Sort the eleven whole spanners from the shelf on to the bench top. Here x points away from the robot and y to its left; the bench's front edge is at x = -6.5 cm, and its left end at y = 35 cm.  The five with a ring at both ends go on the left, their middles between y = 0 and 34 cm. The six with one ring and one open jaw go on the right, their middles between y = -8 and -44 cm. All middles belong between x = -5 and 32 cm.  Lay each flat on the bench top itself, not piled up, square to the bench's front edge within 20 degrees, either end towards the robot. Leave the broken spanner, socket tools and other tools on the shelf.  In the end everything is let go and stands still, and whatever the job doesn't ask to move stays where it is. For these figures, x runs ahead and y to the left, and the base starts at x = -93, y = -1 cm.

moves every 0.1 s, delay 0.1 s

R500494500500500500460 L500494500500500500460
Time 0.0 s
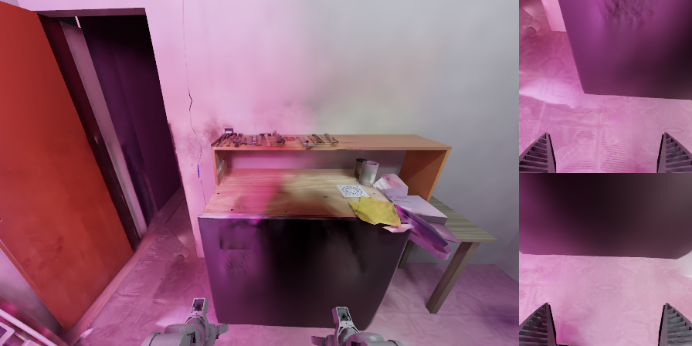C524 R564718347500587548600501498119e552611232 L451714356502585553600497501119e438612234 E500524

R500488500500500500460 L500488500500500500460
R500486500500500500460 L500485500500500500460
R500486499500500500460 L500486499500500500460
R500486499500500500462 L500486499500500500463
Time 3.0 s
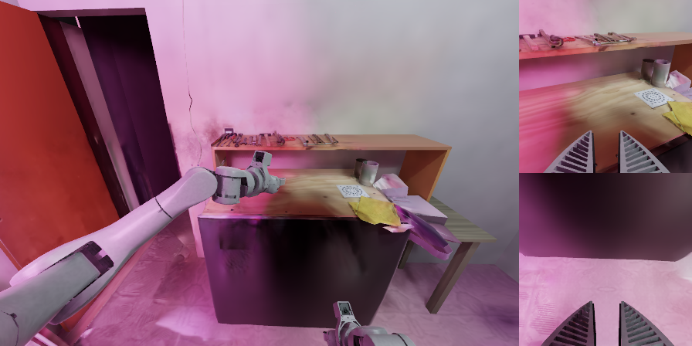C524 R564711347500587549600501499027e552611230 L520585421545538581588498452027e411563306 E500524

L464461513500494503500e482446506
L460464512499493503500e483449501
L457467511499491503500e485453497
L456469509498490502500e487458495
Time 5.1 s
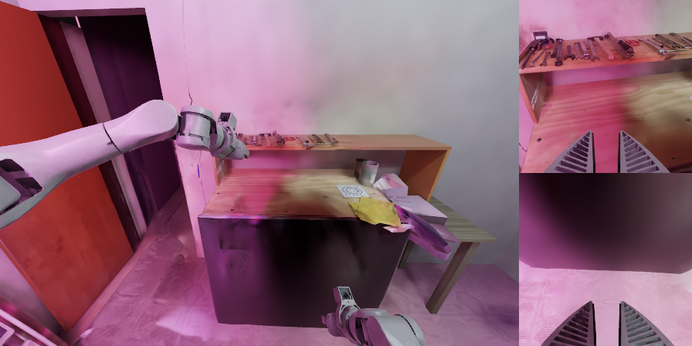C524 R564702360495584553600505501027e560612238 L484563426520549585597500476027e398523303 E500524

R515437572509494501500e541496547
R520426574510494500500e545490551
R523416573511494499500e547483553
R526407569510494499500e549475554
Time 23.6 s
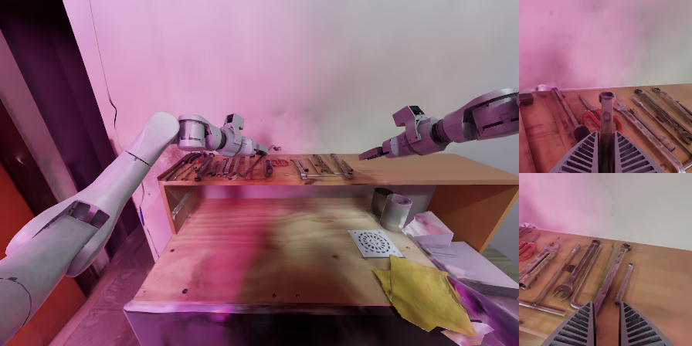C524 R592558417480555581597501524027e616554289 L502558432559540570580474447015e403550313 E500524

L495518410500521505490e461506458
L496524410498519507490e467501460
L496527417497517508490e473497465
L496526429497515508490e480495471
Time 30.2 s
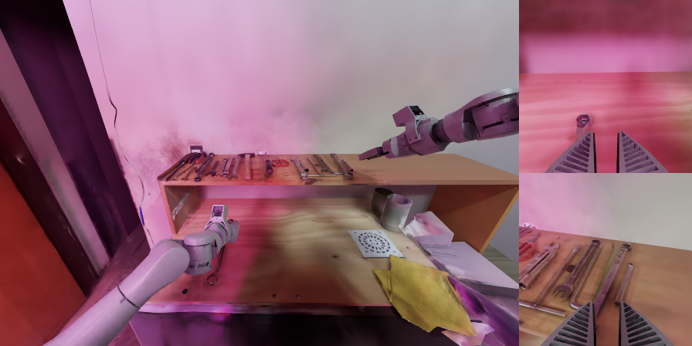C524 R592558417480555581597501524027e616554289 L468628414511548587599497489024e401589277 E500524

L534462512499511501500e490465537
L531460510499512501500e489458537
L524458508498511502500e488452535
L517459504497510504500e488447532
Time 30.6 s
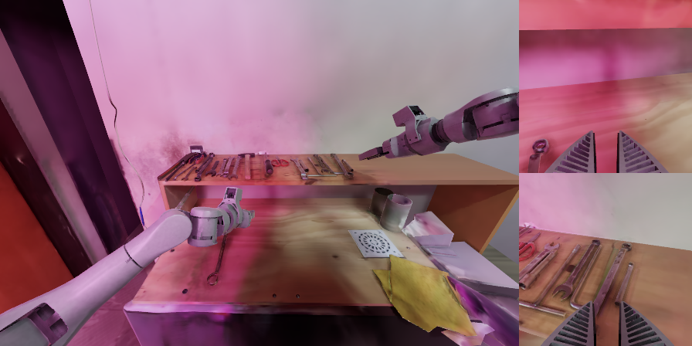C524 R592558417480555581597501524027e616554289 L486615415526551582596495472024e398576292 E500524

L508458501497509505500e488442527
L499459498496508505500e487439520
L489458497496505505500e487438513
L482458495495503505500e487439506
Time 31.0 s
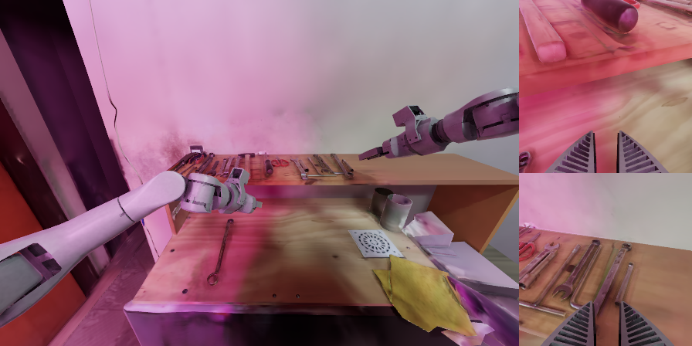C524 R592558417480555581597501524027e616554289 L493602410537560571590496456024e393551303 E500524

L477456493495502504500e488441500
L474456491495500502500e488445493
L473456489495499501500e489449488
L474457488495498500500e490454485
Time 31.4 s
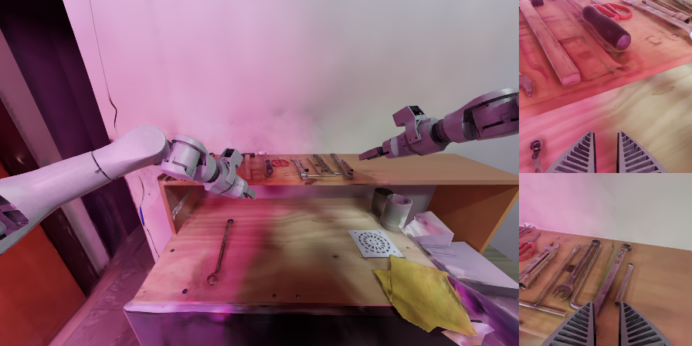C524 R592558417480555581597501524027e616554289 L487588403538569562588494453024e388529303 E500524

L476458488496498499500e491461483
L479461488497497498500e492467482
L483466488497497498500e493473483
L487470491498498498500e495480486
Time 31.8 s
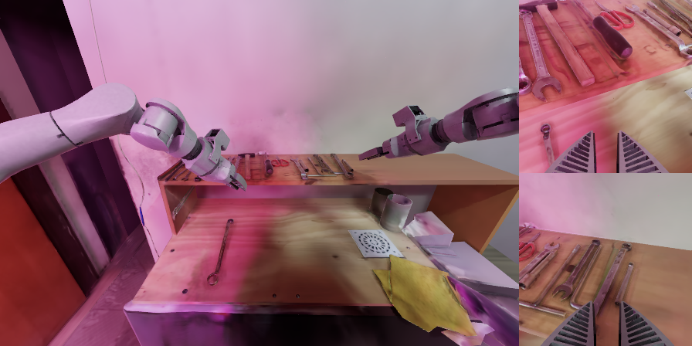C524 R592558417480555581597501524027e616554289 L480575396538573556589488455024e384515297 E500524

L491478493499499498500e496486489
L493487497e497492493
L496494499e499496497
L498499500
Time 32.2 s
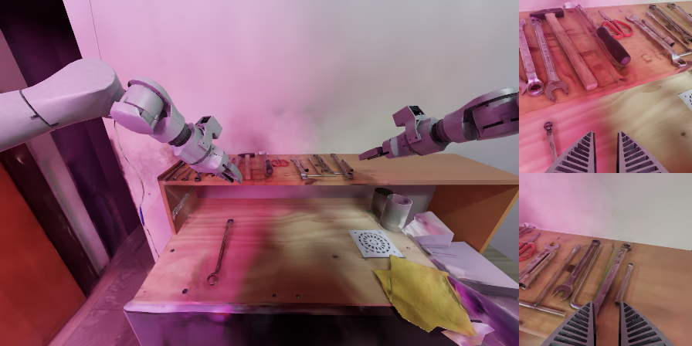C524 R592558417480555581597501524027e616554289 L477568393539573556589486457024e383510293 E500524

hold
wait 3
L499500515500497499500e504499507
L496501551504489500500e515499524
L492500592510481501500e530499542
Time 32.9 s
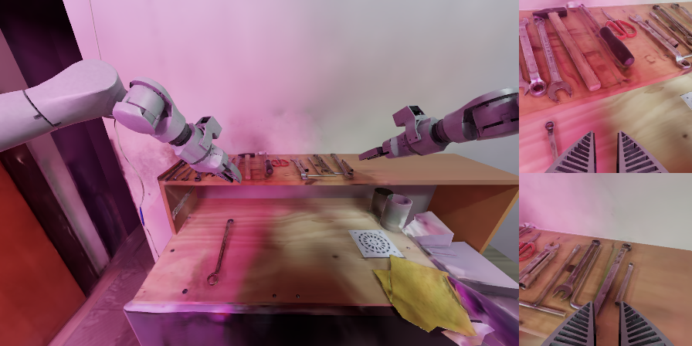C524 R592558417480555581597501524027e616554289 L476568398537573558591486460024e385509296 E500524

L491499610514477503500e543499551
L491493606516478505500e551499550
L495487584516483506500e548499540
L499488551511489504500e534499524
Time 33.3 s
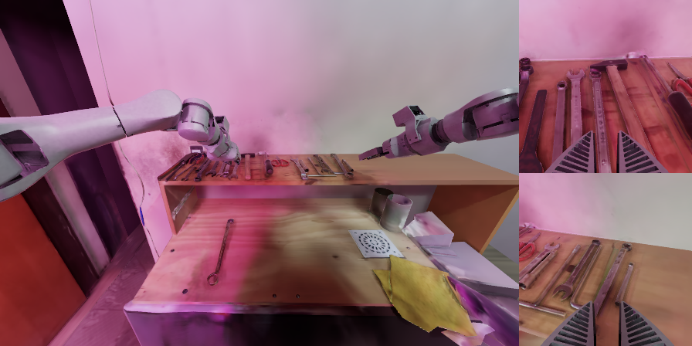C524 R592558417480555581597501524027e616554289 L471568440512561579599497488024e400509312 E500524

L502492521505496501500e515499510
L501495506
L499498502
L498498502
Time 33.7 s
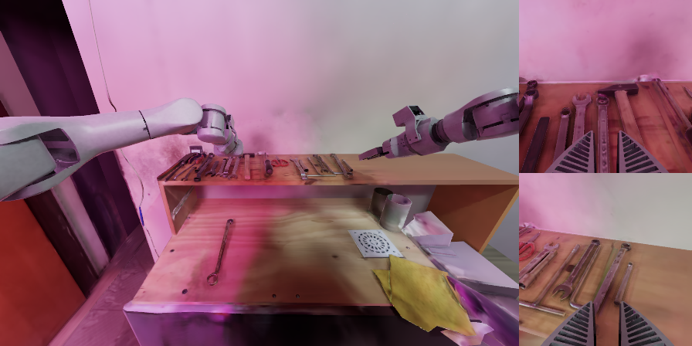C524 R594560413480555581597501524027e618556285 L474568445506555583600499493024e409511314 E500524

L498498502
L499499502
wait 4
L500511503e501509503
L499532507e501525506
L500541505e501530507
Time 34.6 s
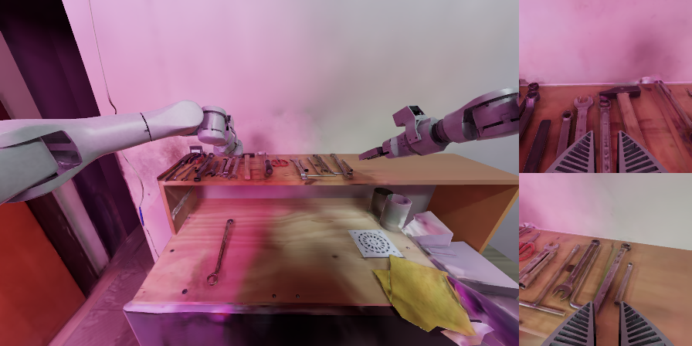C524 R594560413480555581597501524027e618556285 L473568447505554584600500494024e410512314 E500524

L500530500e501518504
L501511499
hold
hold
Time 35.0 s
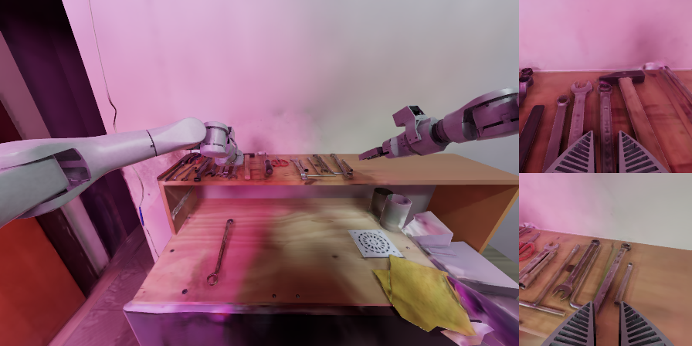C524 R594560413480555581597501524027e618556285 L473578448505555583600500494025e410519316 E500524

hold
L500500500500500500475
L500500500500500500476
L500500500500500500487
L500500500500500500487
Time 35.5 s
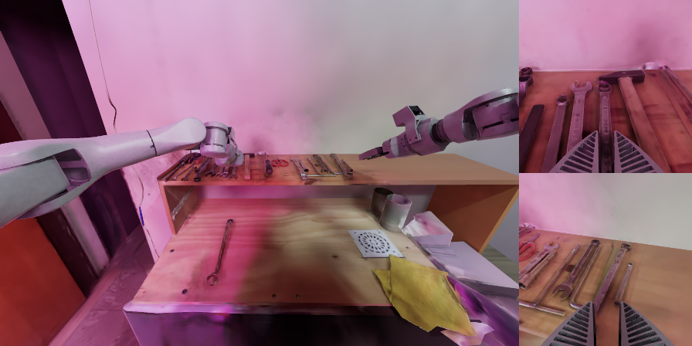C524 R594560413480555581597501524027e618556285 L473578448505555583600499494014e410519316 E500524

L500500500500500500487
L500494499
L500488498
L500484498
L501482497
L501482497
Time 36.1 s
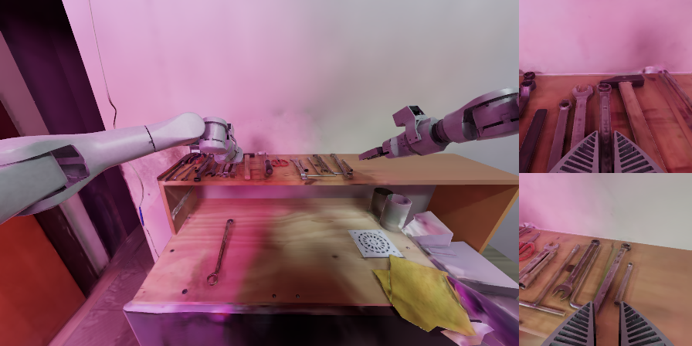C524 R594560413480555581597501524027e618556285 L473575447505555583600500494014e410517316 E500524

L501483497e501483497
L501483497e501481497
L501476499
L501484500
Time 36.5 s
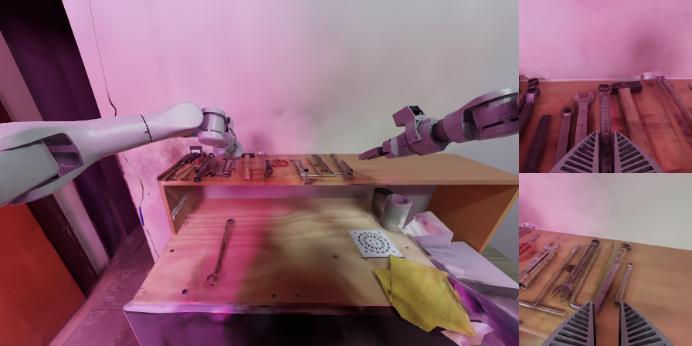C524 R594560413480555581597501524027e618556285 L473569446505555583600500494014e410512315 E500524

L500495499
hold
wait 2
L518495496501502501490e505496502
L564487485504509502490e517489507
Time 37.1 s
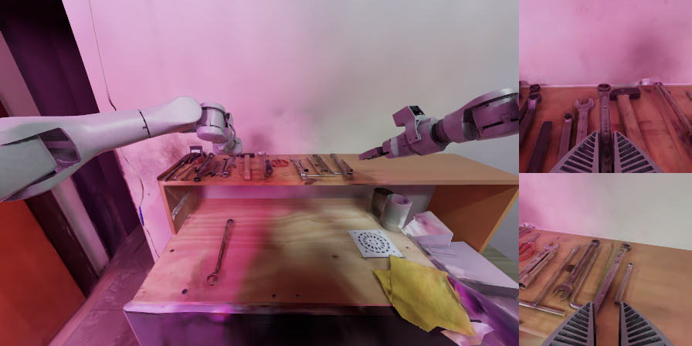C524 R594560413480555581597501524027e618556285 L474566446505555584600500494014e411510315 E500524

L621479464508519503490e533479511
L657478435511526505490e546469511
L602484452507517503490e531478506
L599493435507519504490e536476502
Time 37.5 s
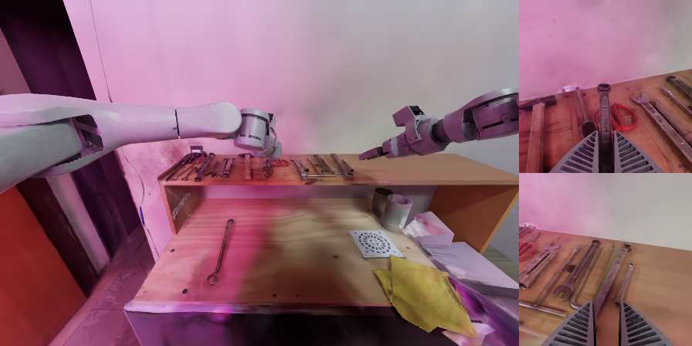C524 R592558416480555581597501524027e616554289 L515559432523547585595507470014e421501320 E500524

L613513402508524508490e551468499
L583508425505519506490e538476498
L558516427504516507490e536477493
L548536413503517509490e544475490
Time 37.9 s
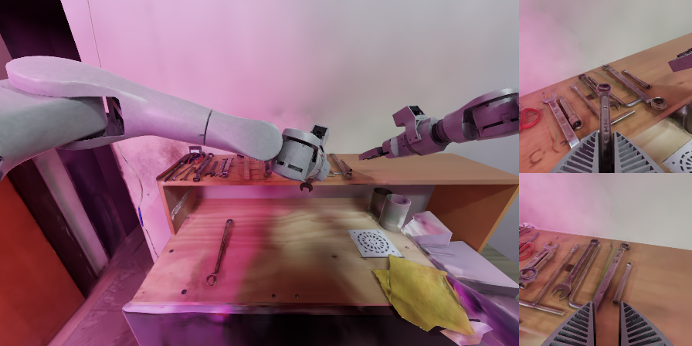C524 R594560413480555581597501524027e618556285 L548564401540544581585516449014e436494317 E500524

L538541412502517510490e543477487
L516524448502510507490e527485490
L506508479501504503490e511493495
L502501495
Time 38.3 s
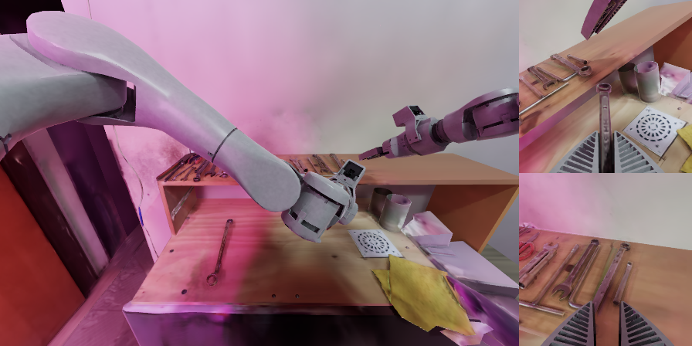C524 R594560413480555581597501524027e618556285 L561578371549547573570528435014e451486313 E500524

hold
hold
hold
L499508503498499499490e502504502
L496528511495494498490e510514507
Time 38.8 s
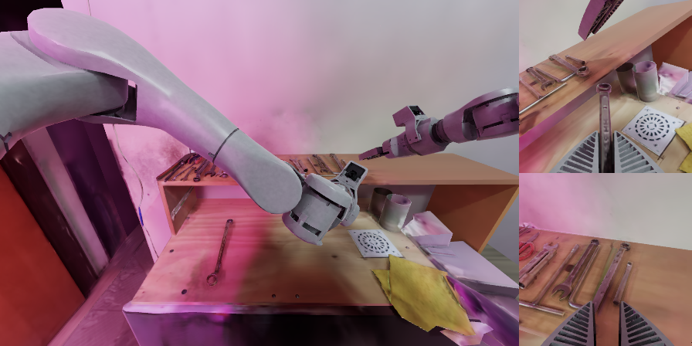C524 R594560413480555581597501524027e618556285 L561579371550547573570528435014e453487313 E500524

L491554521490488497490e522528513
L487577527488483495490e531541515
L484589528488480494490e538553514
L482594525490479494490e541560510
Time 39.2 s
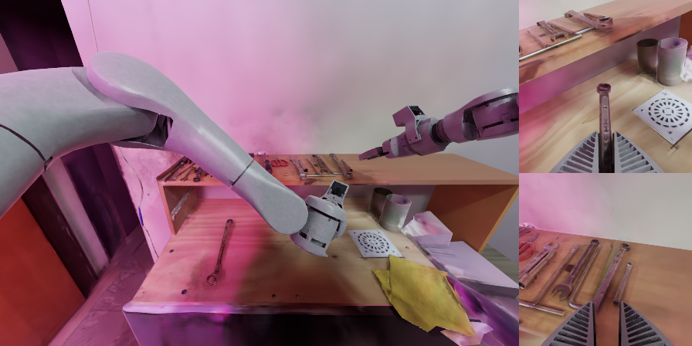C524 R594560413480555581597501524027e618556285 L555603381537555575584516447014e461499317 E500524

L482590521493479494490e542563503
L483579515497481493490e541562495
L488563510500484493490e537557489
L494546505502487494490e531548486
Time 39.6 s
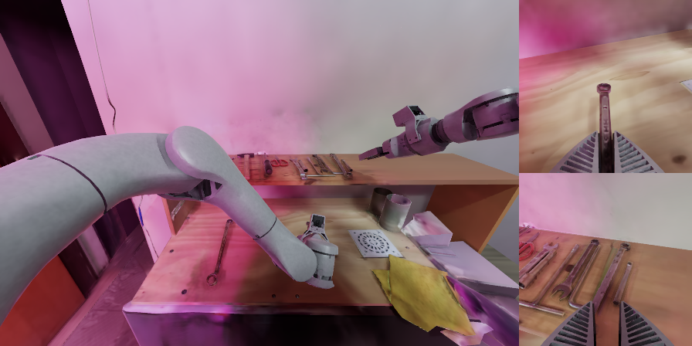C524 R594560413480555581597501524027e618556285 L545637391518558579597505474014e477522318 E500524

L498530502503490495490e523537486
L501517499502494496490e514523490
L502507498e506510496
L502502499
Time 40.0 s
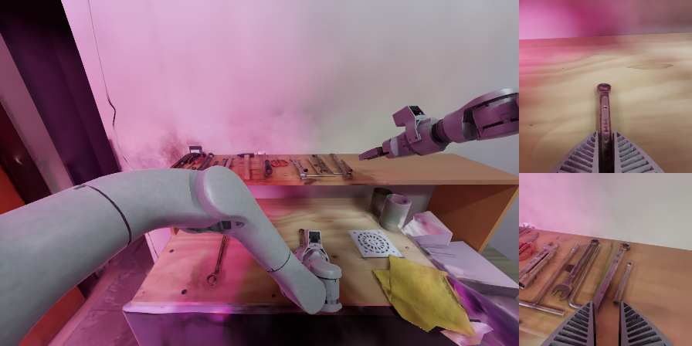C524 R594560413480555581597501524027e618556285 L543647393511555583599500487014e485535313 E500524

hold
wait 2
L500501501
L500502501
L500501501500501500514
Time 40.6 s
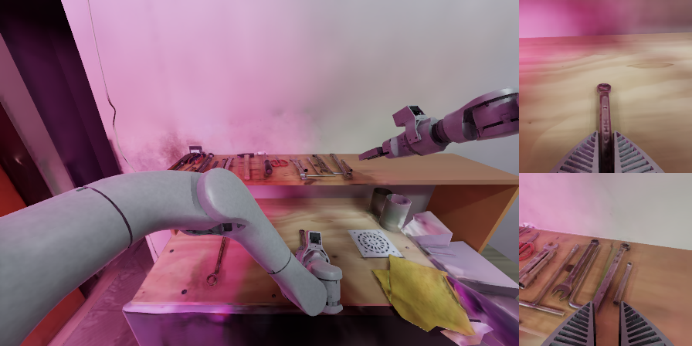C524 R594560413480555581597501524027e618556285 L543648392511555583599500487014e485536313 E500524

L500500500500501500514
L500500500500500500512
hold
hold
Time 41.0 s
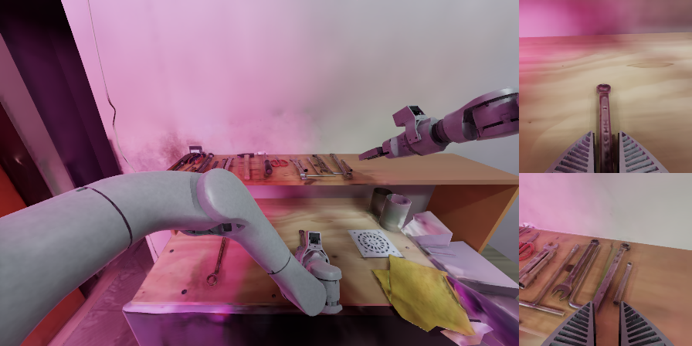C524 R594560413480555581597501524027e618556285 L543648392511555583599499487025e485536313 E500524

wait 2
L500494499
L500489498
L501485497
L500485497
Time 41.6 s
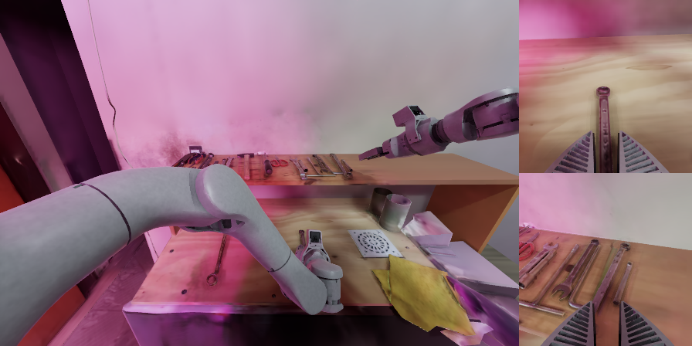C524 R594560413480555581597501524027e618556285 L543645392511555583599500487025e485533313 E500524

L499485497
L498486497
L499491499e504489497
L499497500e505494497
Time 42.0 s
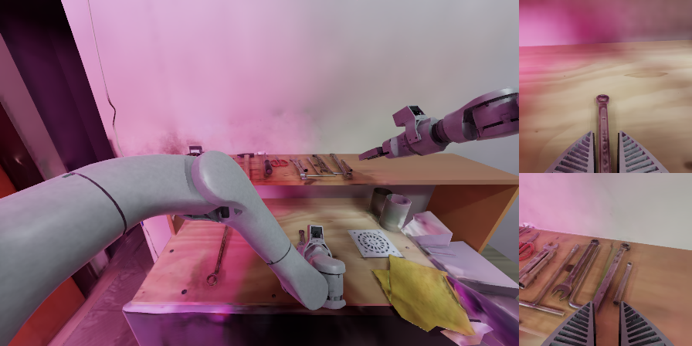C524 R594560413480555581597501524027e618556285 L543640391511555583599500487025e485529314 E500524

L502499499
hold
hold
hold
hold
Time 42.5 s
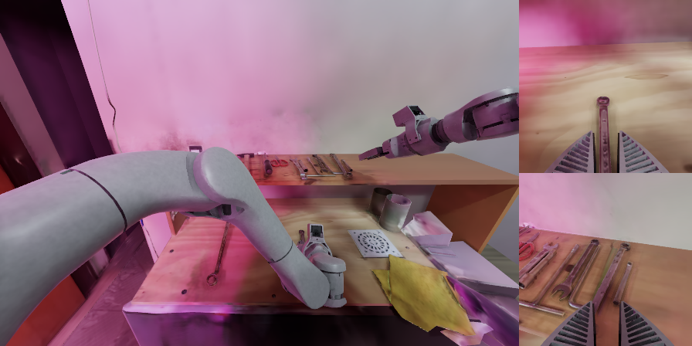C524 R594560413480555581597501524027e618556285 L543639391511555583599499487025e485527313 E500524

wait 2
L491496506500499501500e496494503
L467482521498495504500e483476509
L439462537495491507500e466453514
L424436543493488507500e450431511
